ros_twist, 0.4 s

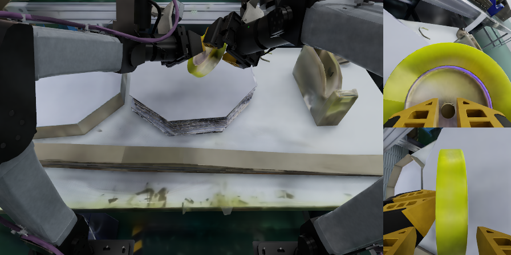R 401 -54 215, 55 56 -63, 2 -76 -65, 50. L 433 -11 195, 50 -79 -35, -45 -58 68, 11. Camera -81 0 551, 61 1 -80, 1 -100 0

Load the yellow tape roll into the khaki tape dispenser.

right_twist: {linear: {x: 0.001, y: 0.002, z: -0.001}, angular: {x: 0.00, y: 0.00, z: 0.00}}
right_gripper: {position: 0.049}
left_twist: {linear: {x: 0.000, y: 0.000, z: 0.000}, angular: {x: 0.00, y: 0.00, z: 0.00}}
left_gripper: {position: 0.000}
